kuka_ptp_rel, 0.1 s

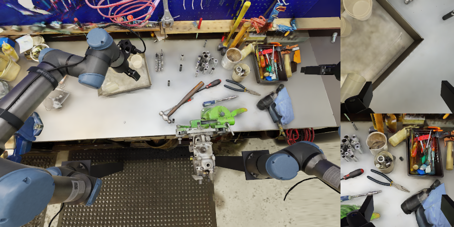R joints -72 -53 -112 -76 82 14, 371 -574 424, 51 2 -86, 3 -100 -1, 88. L joints -110 -100 -98 -65 85 13, 487 175 211, 8 -13 -99, -56 -83 7, 88. Camera 74 10 985, 25 -4 -97, -6 -100 2

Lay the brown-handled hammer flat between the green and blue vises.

L: PTP_REL {A1 -4.61, A2 -3.25, A3 0.81, A4 1.43, A5 1.08, A6 -2.20}
